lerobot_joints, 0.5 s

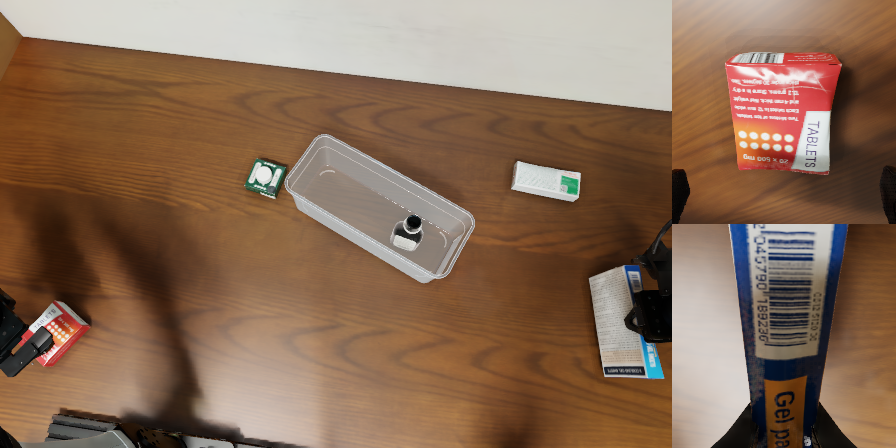R joints -33 109 84 -66 0 -41, 295 -444 101, -2 0 -100, 12 -99 0, 16. L joints 57 97 66 -60 1 -92, 159 495 90, 0 -1 -100, 52 85 -1, 88. Camera 156 13 777, 33 4 -94, 13 -99 1
{"right_j1.pos": -32.9, "right_j2.pos": 108.9, "right_j3.pos": 84.2, "right_j4.pos": -65.7, "right_j5.pos": 0.3, "right_j6.pos": -41.1, "right_grip.pos": 18, "left_j1.pos": 56.8, "left_j2.pos": 96.9, "left_j3.pos": 65.8, "left_j4.pos": -59.9, "left_j5.pos": 1.3, "left_j6.pos": -91.8, "left_grip.pos": 99}

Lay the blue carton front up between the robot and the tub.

{"right_j1.pos": -2.7, "right_j2.pos": 66.8, "right_j3.pos": 43.8, "right_j4.pos": -49.4, "right_j5.pos": 11.7, "right_j6.pos": -53.9, "right_grip.pos": 11, "left_j1.pos": 56.8, "left_j2.pos": 96.9, "left_j3.pos": 65.8, "left_j4.pos": -59.9, "left_j5.pos": 1.3, "left_j6.pos": -91.8, "left_grip.pos": 99}
